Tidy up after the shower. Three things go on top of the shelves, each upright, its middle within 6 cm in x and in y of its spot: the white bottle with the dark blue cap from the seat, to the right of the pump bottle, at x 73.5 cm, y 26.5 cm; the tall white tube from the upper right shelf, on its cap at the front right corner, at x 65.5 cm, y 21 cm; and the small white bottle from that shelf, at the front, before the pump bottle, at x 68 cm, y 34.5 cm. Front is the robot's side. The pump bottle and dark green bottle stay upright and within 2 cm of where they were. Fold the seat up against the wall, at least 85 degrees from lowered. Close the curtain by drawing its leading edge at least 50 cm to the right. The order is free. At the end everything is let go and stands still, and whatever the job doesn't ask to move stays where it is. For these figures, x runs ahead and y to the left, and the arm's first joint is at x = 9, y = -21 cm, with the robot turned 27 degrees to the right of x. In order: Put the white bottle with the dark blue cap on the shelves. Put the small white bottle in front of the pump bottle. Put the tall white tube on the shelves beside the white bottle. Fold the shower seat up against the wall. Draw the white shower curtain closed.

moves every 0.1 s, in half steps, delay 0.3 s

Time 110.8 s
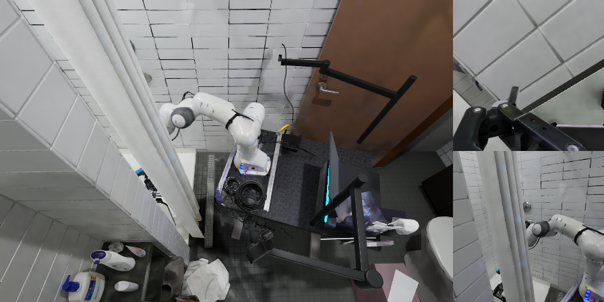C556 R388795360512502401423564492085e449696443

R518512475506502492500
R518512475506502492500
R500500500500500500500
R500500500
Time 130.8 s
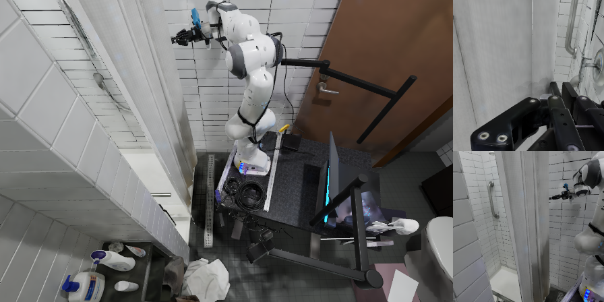C556 R422656536403519485484498599007e524616435

R513500552497512501493
R510500537497508501493
R505500521
R502500505
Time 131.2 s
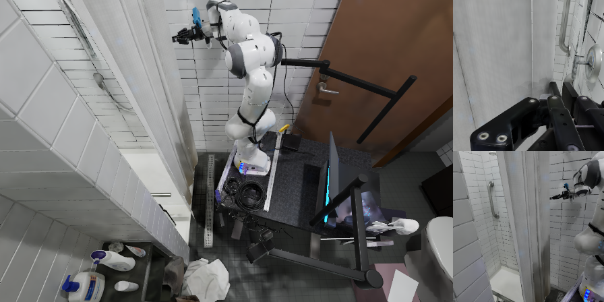C556 R423656541403519489489499599008e524616436

hold
R499500493
R500500491
R500500491
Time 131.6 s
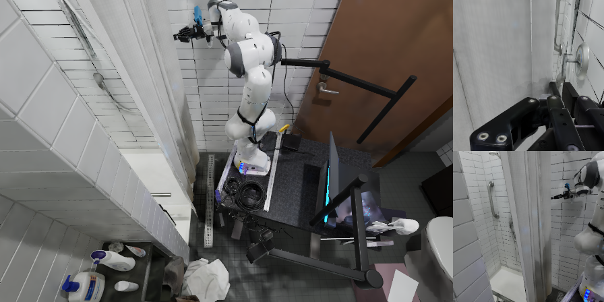C556 R424656545402519491491500600009e523616438

R498500495500498500514
R499500497500498500512
R506500501500498500511
R511504492503492499500
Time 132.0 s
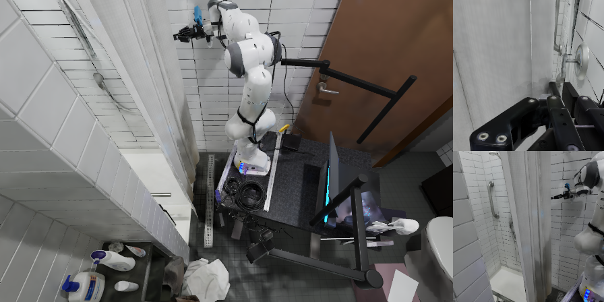C556 R424656545402519491491500600009e523616438

R524508490505490498500
R535510489505490498500
R553510481505490498507
R564510469505488498506
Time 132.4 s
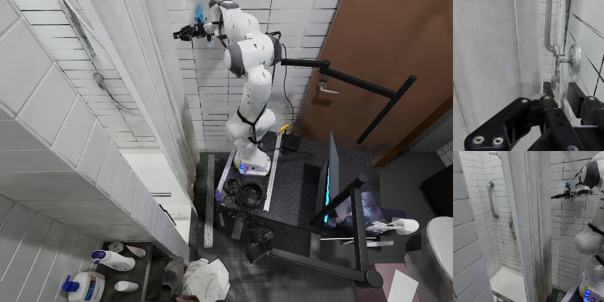C556 R426655548402518495496502600020e524616438

R551512459506488497505
R549514447507488495514
R542516438507488495514
R540516433507486495511
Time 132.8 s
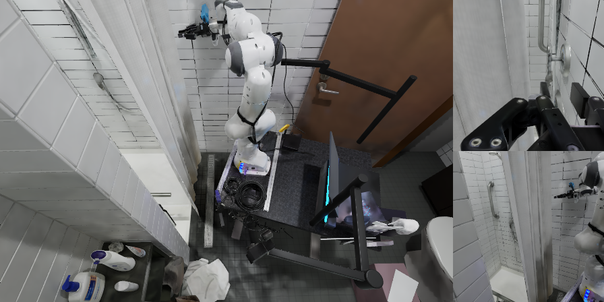C556 R435654552401517498499503600027e525616438

R537516434507486495500
R533516438509486496500
R524518442509486496500
R519518442509486496500
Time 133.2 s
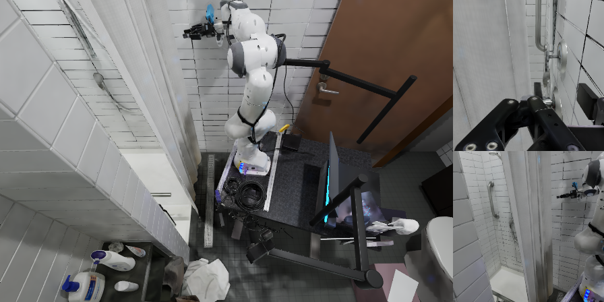C556 R440654550401517500501503600041e527616435

R518520444509484496500
R518518444510484494500
R520518445510484494500
R517518446510484494500
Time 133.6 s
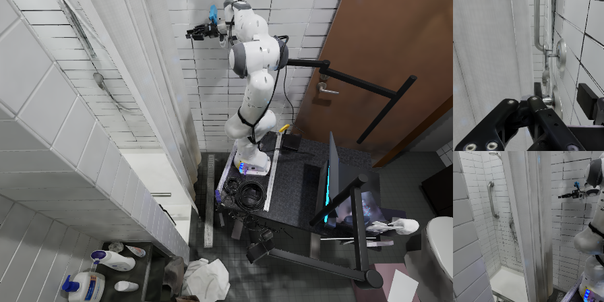C556 R444654549401517501502504600041e528615433

R512518448509484496500
R507518449509484496500
R503518452509484496500
R501518451509484496500
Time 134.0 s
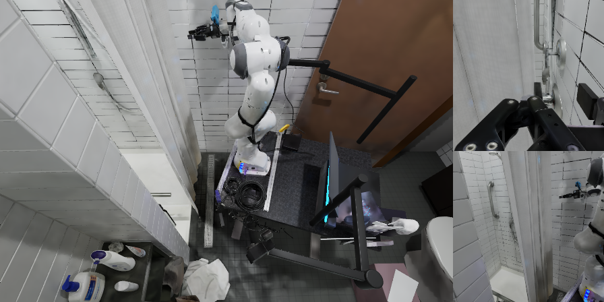C556 R446654548401517502503504600041e529615431

R500516453509484496500
R501514460509486496500
R502508474506492497500
R503504486503496499500
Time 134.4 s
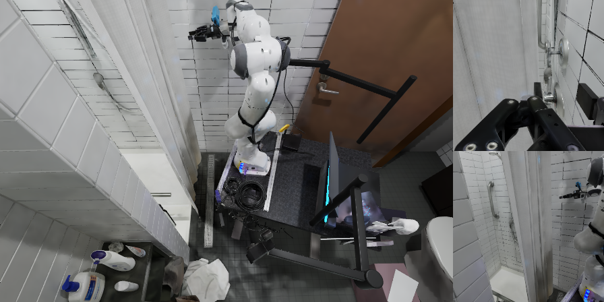C556 R446655545402518499499503600041e529615430

R500500496
hold
hold
R500500504
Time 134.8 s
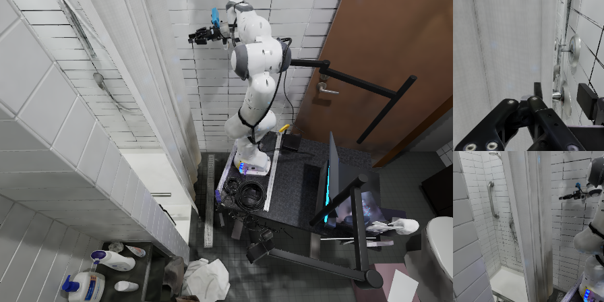C556 R447656542402519496496500600041e530615429

R500500504
R500500504
R498500504
hold
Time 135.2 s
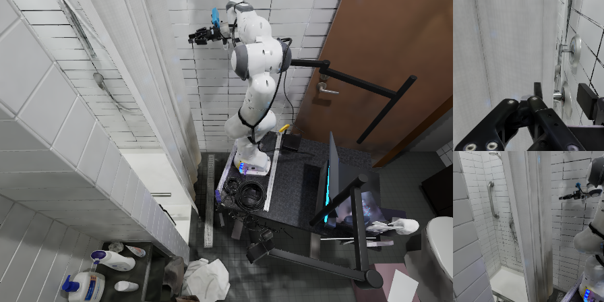C556 R447656541402519496496500600041e530615429

hold
hold
hold
hold
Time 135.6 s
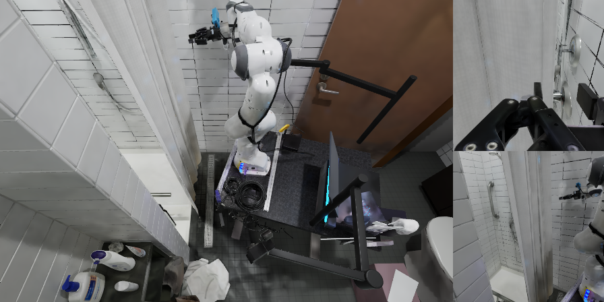C556 R447656542402519496496500600041e530615429

hold
hold
hold
hold
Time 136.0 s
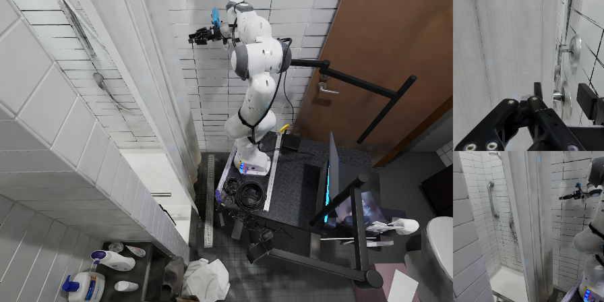C556 R447656542402519496496500600041e530615429

hold
hold
hold
hold
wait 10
done
